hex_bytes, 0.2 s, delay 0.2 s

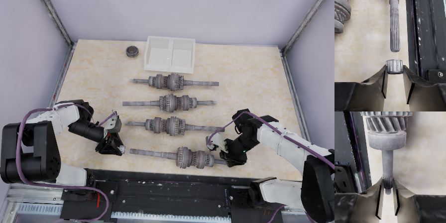R 245 814 197, -41 88 -22, 6 26 96, 17. L -176 767 239, 84 50 -20, -5 -31 -95, 31. Camera 840, 0 89 46, 100 0 0

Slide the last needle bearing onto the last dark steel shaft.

800800800800800800FFF8067FE8017F98057FEC7F
